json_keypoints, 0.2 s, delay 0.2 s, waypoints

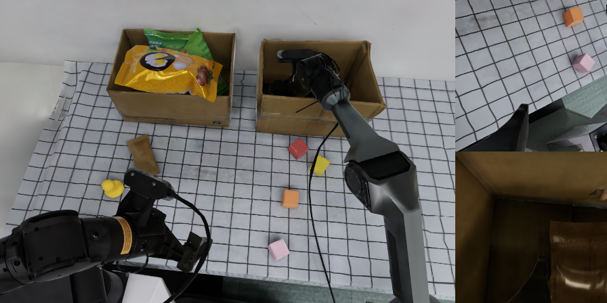R 546 -84 54, 38 5 -92, 17 -99 2, 71. L 102 127 242, 28 -47 -83, -38 -85 35, 99. Camera 2 41 787, 43 4 -90, 11 -99 1
{"right": {"points": [500.7, -90.0, 164.9, 538.4, -39.7, 53.1, 553.8, -129.1, 54.9]}, "left": {"points": [67.6, 183.9, 341.7, 78.9, 76.1, 262.9, 124.5, 177.9, 220.5]}}

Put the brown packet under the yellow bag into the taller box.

{"right": {"points": [501.4, -87.3, 172.1, 540.8, -34.8, 61.6, 557.2, -125.2, 62.8]}, "left": {"points": [68.1, 183.8, 341.9, 78.9, 75.1, 263.9, 125.2, 177.4, 220.6]}}
